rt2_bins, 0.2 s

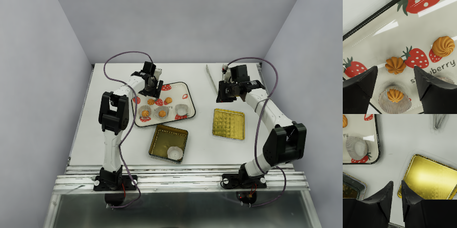R 365 -204 168, 52 26 -82, 16 -97 -21, 14. L 478 150 53, 42 -13 -90, -30 -95 0, 62. Camera -169 45 952, 50 -1 -86, -1 -100 0

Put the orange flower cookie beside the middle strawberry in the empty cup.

0 128 128 128 128 128 128 210 129 128 131 128 127 128 64
